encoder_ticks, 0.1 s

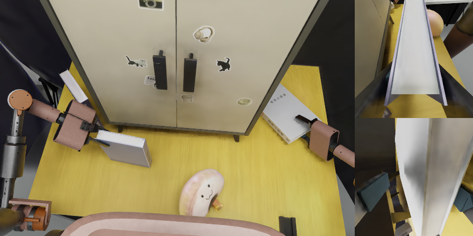R joints 108 -63 -89 -47 96 50 -1, 568 -465 62, 73 50 -47, -40 -25 -88, 77. L joints -101 -81 91 -105 -64 109 73, 399 263 215, -11 -76 -64, -99 14 0, 35. Camera 60 1 1103, 44 3 -90, 7 -100 0
3279,1334,1037,1508,3141,2616,2034,77,902,1121,3084,853,1323,3292,2873,35

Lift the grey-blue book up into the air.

3284,1394,961,1428,3002,2614,2234,78,901,1121,3084,854,1323,3292,2873,0
